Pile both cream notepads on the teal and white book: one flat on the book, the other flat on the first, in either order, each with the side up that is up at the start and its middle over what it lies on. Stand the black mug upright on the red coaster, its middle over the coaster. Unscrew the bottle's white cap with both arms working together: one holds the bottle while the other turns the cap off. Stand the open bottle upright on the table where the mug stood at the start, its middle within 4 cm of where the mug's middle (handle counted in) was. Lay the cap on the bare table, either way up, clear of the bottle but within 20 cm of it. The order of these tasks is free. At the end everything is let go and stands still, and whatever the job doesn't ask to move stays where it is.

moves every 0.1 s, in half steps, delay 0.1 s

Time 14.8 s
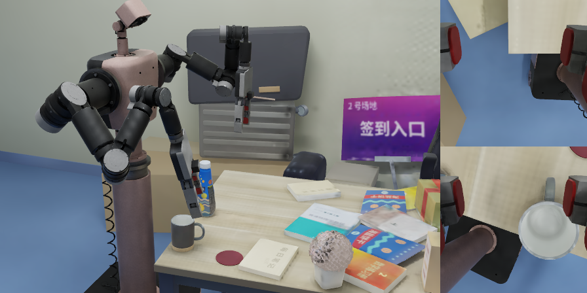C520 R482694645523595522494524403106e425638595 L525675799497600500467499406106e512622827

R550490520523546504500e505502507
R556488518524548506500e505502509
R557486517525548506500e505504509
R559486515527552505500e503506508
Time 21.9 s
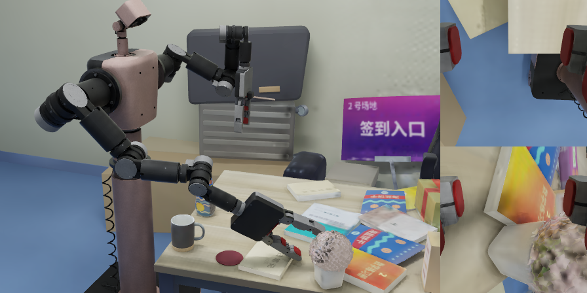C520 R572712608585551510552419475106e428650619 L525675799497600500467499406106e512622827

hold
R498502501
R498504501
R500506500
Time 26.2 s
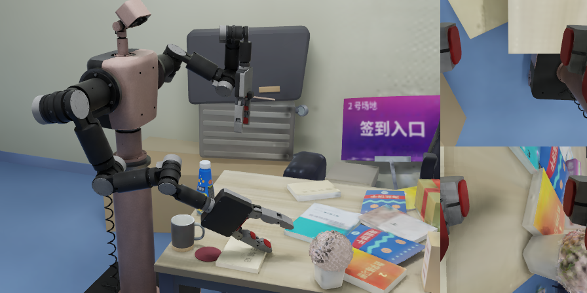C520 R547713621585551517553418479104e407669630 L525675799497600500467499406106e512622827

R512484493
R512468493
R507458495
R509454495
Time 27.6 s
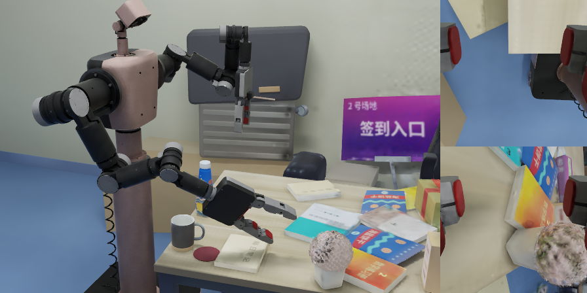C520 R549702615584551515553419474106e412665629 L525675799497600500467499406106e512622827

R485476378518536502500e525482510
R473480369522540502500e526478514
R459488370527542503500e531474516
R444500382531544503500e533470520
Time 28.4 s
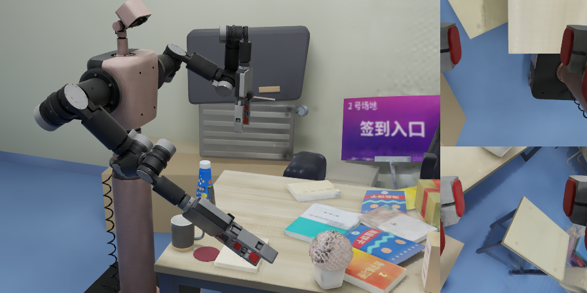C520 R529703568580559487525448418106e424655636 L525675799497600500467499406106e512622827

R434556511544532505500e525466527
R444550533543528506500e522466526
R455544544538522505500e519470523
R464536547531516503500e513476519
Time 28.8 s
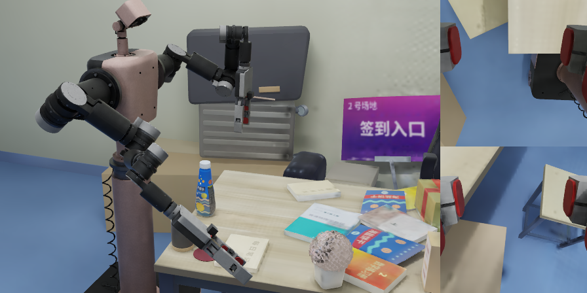C520 R516714572574567490506479402106e429648641 L525675799497600500467499406106e512622827

R477524541524512502500e509482514
R487514524513506501500e507488506
R495504508e503496501
hold
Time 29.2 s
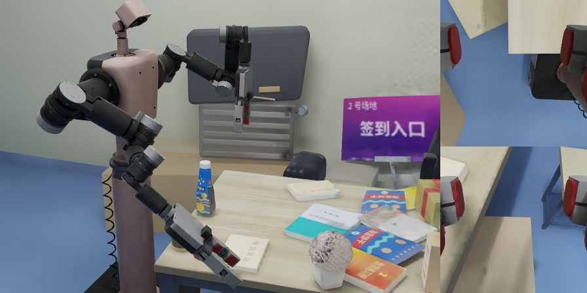C520 R511719579572569495499494400106e431644644 L525675799497600500467499406106e512622827

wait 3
R500502500
R501504502
R501504502
R501504502500502500500
R501506502
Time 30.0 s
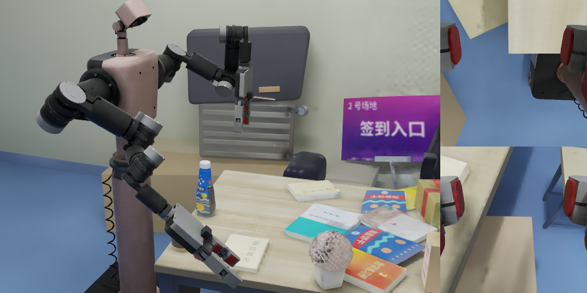C520 R512719579572569495499494400106e431644644 L525675799497600500467499406106e512622827

R500506504
R499504503
R501504502500502500500
R501504504
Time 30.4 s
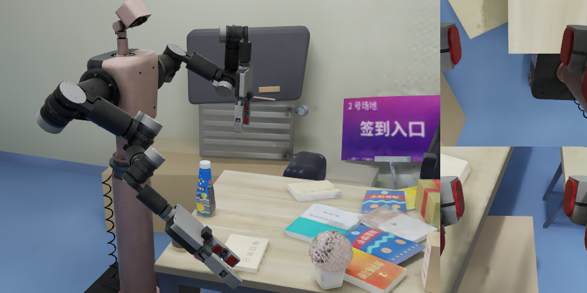C520 R512720580572569494498494400106e431644645 L525675799497600500467499406106e512622827

R501504504
R501504502
R501504502
R500504500
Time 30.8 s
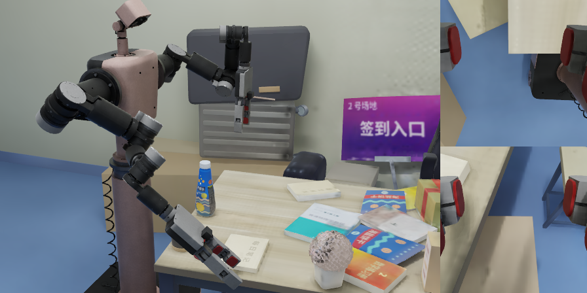C520 R512721580572569494497494400106e431644646 L525675799497600500467499406106e512622827

R500506500
R500506500
R500504500
R500504500
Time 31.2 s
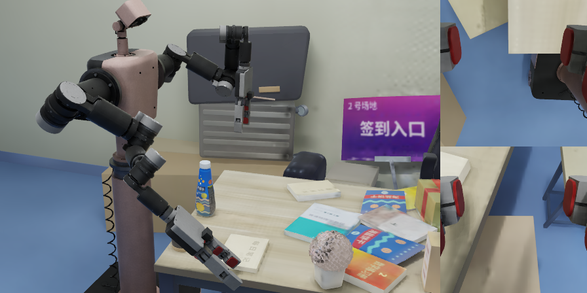C520 R512722581572569494497494400106e430644646 L525675799497600500467499406106e512622827

R500506500
R500504500
R500504500
R500504500
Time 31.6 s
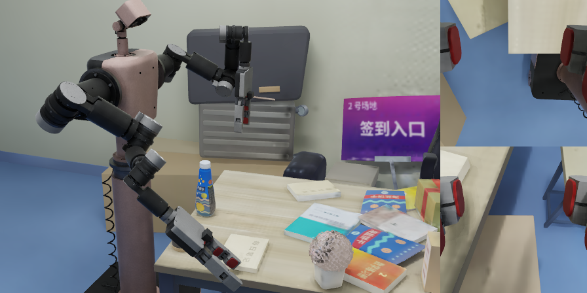C520 R512722581572569494497494400106e430645646 L525675799497600500467499406106e512622827

R498504501
R500506500
R500506500
Re506492504
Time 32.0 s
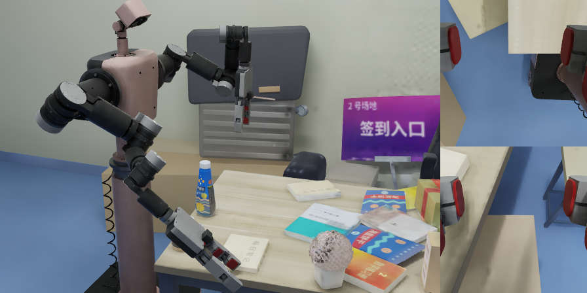C520 R512723581572569494497494400106e430645646 L525675799497600500467499406106e512622827

R499502498e505492502
R499504498
R500506500
R500506500
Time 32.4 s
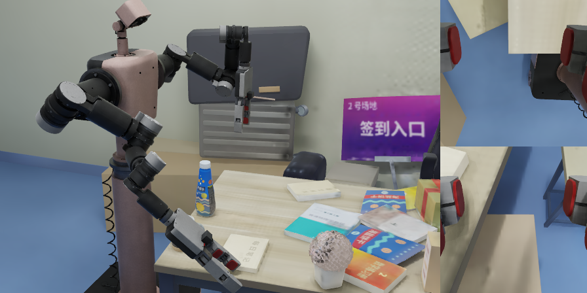C520 R512724581572569494497494400106e430644646 L525675799497600500467499406106e512622827

R500506500
hold
hold
R500504500
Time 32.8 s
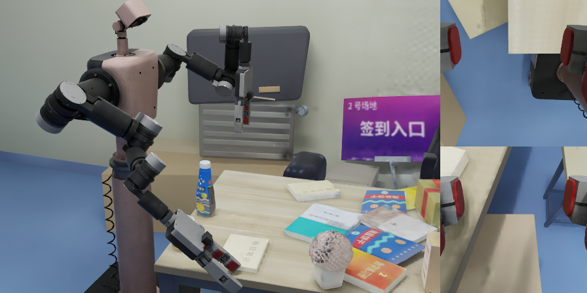C520 R512725581572569494497494400106e430645646 L525675799497600500467499406106e512622827

R500506500
R500504500
R500500500
R500500500500500500500
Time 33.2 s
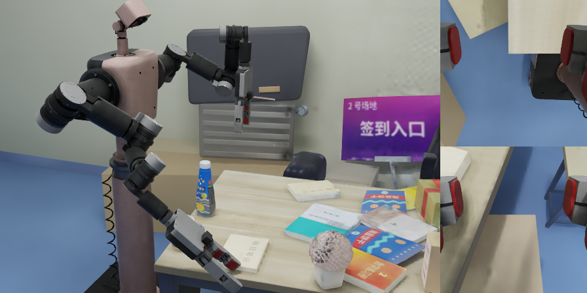C520 R512725581572569494497495400106e430645646 L525675799497600500467499406106e512622827

R501492504
hold
hold
hold
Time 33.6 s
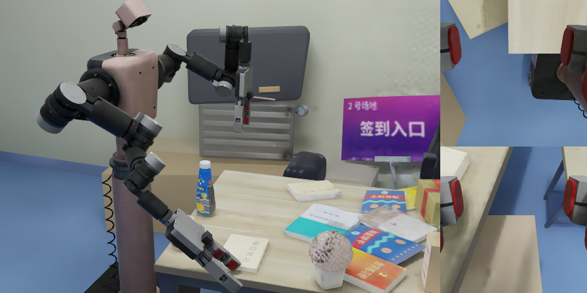C520 R512724581573568494497495400106e431644646 L525675799497600500467499406106e512622827

R498456488
R494410477
R498440482
R502486493
hold
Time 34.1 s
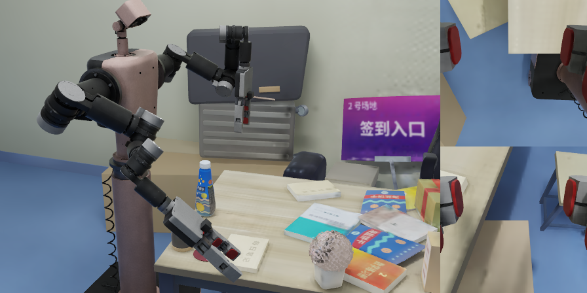C520 R512712578573568494497494400106e433640644 L525675799497600500467499406106e512622827

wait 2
R497502497501504502500e503494503
R491512488504510505500e511478507
R488520485506516511500e519458510
R486524492506520515500e522442520
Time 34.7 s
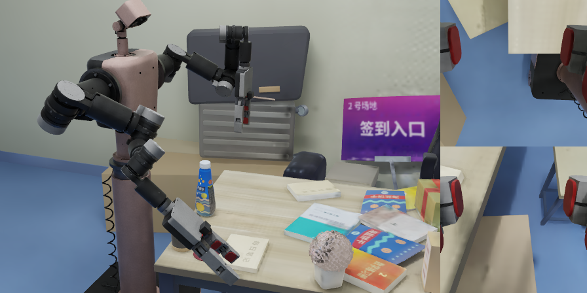C520 R509715576570571491492496400106e435637645 L525675799497600500467499406106e512622827

R493518505506518515500e522430524
R495510517503512514500e519430523
R501502521500506513500e513436523
R511494524499502509500e507448519
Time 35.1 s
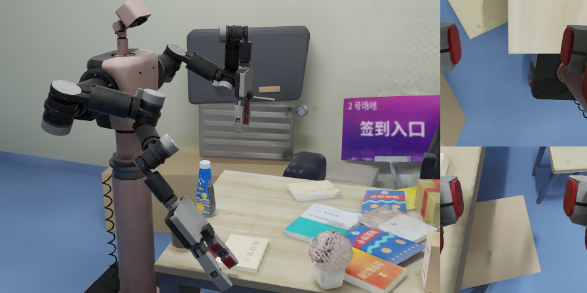C520 R507719576559579485480497402106e439624650 L525675799497600500467499406106e512622827

R510492516e503470514
R507494508e501488504
hold
hold
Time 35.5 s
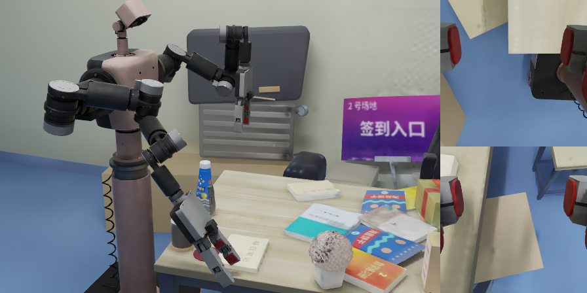C520 R508718579557581484480495402106e440618652 L525675799497600500467499406106e512622827

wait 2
R500502500
R501504502
R501504502
R501504502e504482494
R501504504e506476493
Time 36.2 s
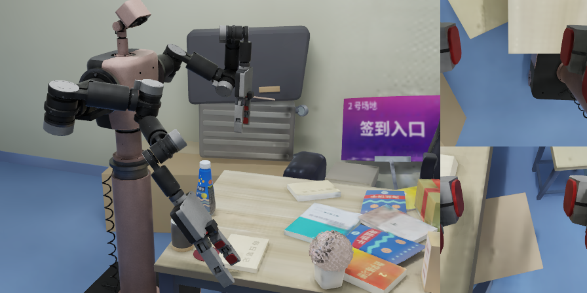C520 R508719579557581484480495402106e440617652 L525675799497600500467499406106e512622827

R505502502
R503504501
R501504502
R501504502e504480492
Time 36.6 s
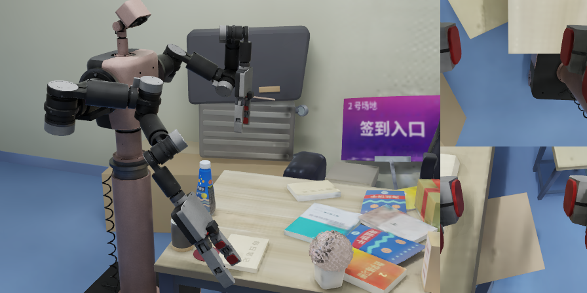C520 R509719580557580484480495402106e440614651 L525675799497600500467499406106e512622827

R501504502e505474490
R503502503
R503502501
R501504502
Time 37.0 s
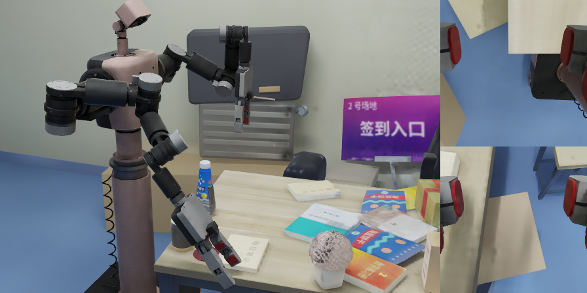C520 R509720580557581484479496402106e441611650 L525675799497600500467499406106e512622827

R500506500e504482488
R500506500e505476483
R502502499
R502502499
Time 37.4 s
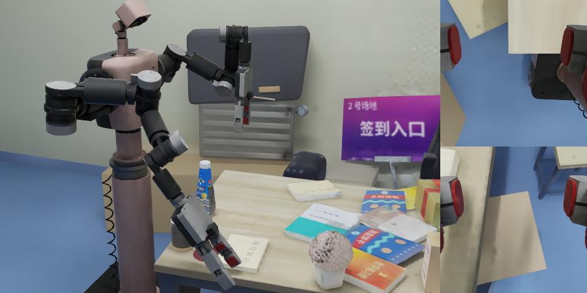C520 R509722581557581484480496402106e441609648 L525675799497600500467499406106e512622827

R500504500
Re503482486
R500504500e503478484
R501504502
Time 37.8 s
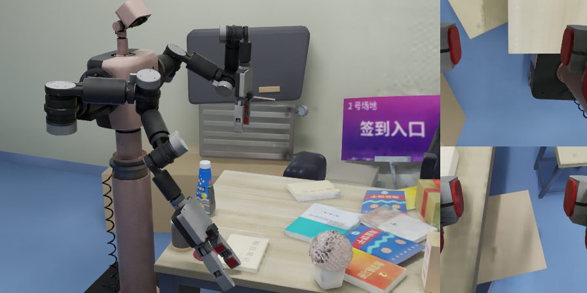C520 R509723581557581484480496402106e442607647 L525675799497600500467499406106e512622827

R500504500
R500504500
R500504500e503486486
R500506500e502482482
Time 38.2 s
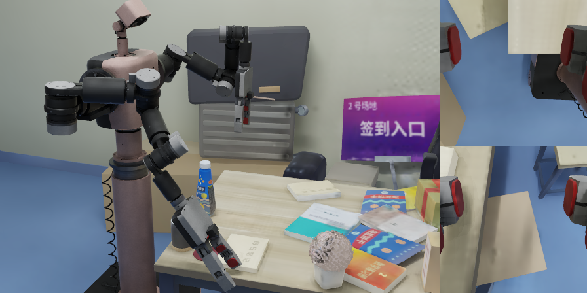C520 R509723581557581484480495402106e442606646 L525675799497600500467499406106e512622827

R502502499
R500504500
R500506500
R500506500
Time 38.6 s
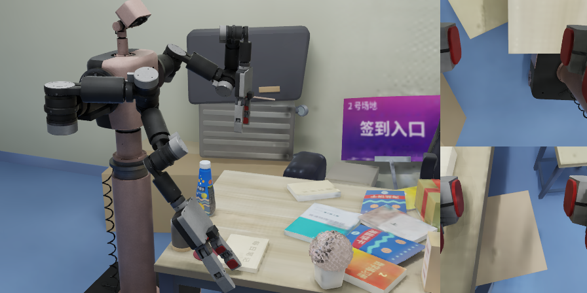C520 R509724581557581484480496402106e442604644 L525675799497600500467499406106e512622827

Re501484485
R500502500e502482482
R501504502
R500504500
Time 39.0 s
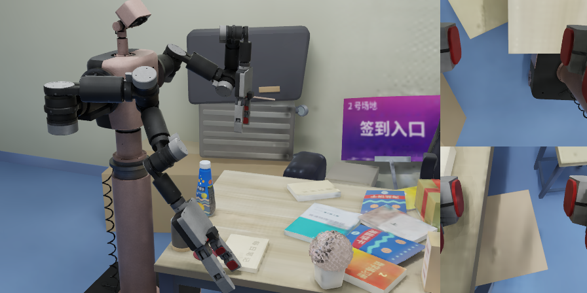C520 R509725581557581484479496402106e442603642 L525675799497600500467499406106e512622827

R500504500
R499506498
R500506500e501492487
R500500500
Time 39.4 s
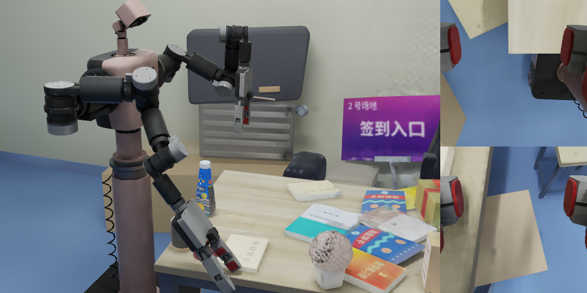C520 R509725581557581485480496402106e442603642 L525675799497600500467499406106e512622827

R500500500
R501496502
R501498502
hold
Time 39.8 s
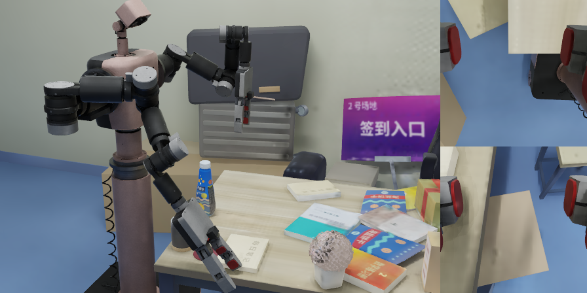C520 R510725581557581485480496402106e442603642 L525675799497600500467499406106e512622827

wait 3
R500494500
R499488498
R503492509500496500500
R508498523e500486500
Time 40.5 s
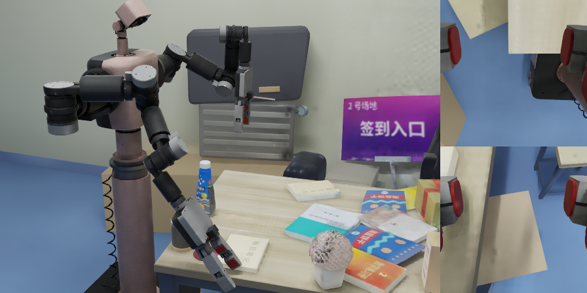C520 R509724581557581485480496402106e442602643 L525675799497600500467499406106e512622827

R508500527500496500500e498482501
R508498523
R508498521500496500500
R507500525500494500500
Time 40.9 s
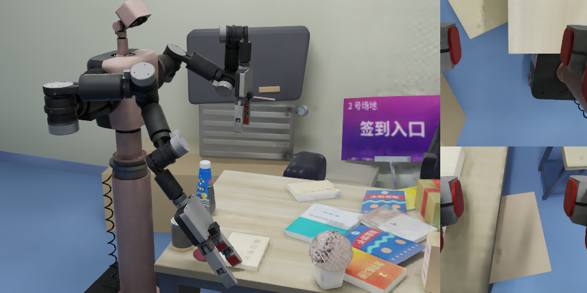C520 R511723586557581486483495402106e442599643 L525675799497600500467499406106e512622827

R507500519
R507500519500496500500e500484494
R507500525500494500500e499480492
R507498519
